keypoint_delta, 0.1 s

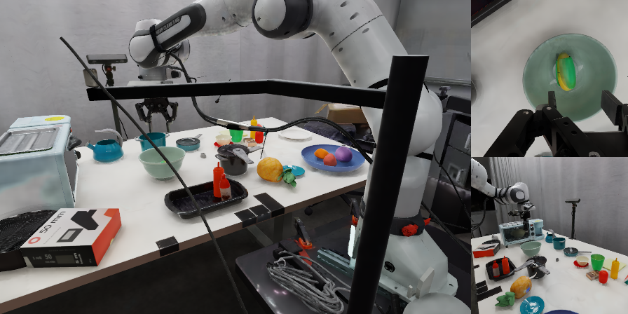R -265 298 986, 0 100 0, -100 0 1, 56. Camera 485, 0 38 93, 100 0 0

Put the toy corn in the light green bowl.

done
